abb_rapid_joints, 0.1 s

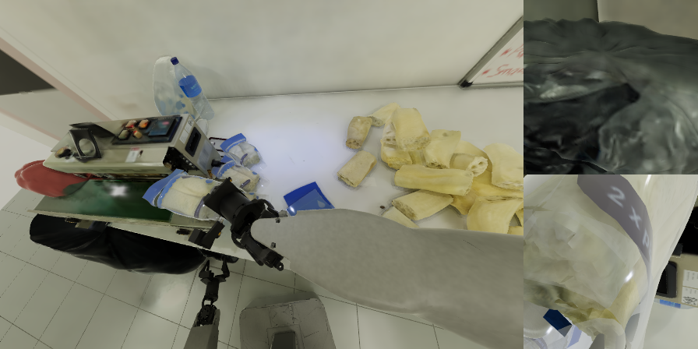R joints -72 -50 90 117 14 -26 16, 593 14 228, 68 62 -40, 29 27 92, 6. L joints -19 4 0 -75 2 -12 0, 452 254 -280, 93 1 -37, -1 -100 -4, 89. Torso joints -322. Base. Camera 420 -145 554, 50 9 -86, -15 -97 -19
T_ROB_R: MoveAbsJ [-72.2,-50.4,89.6,117.4,13.8,-25.7,16.4], vmax, fine, tool0;
T_ROB_R: g_MoveTo 5.7;
T_ROB_L: MoveAbsJ [-19.4,3.8,0.1,-75.2,1.8,-12.5,0.3], vmax, fine, tool0;
T_ROB_L: g_MoveTo 88.9;
Set_torso [-322.2];
Set_base [0.0,0.0,0.0];

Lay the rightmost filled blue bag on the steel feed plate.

T_ROB_R: MoveAbsJ [-70.6,-49.3,88.9,116.4,14.7,-25.4,16.5], vmax, fine, tool0;
T_ROB_R: g_MoveTo 0.0;
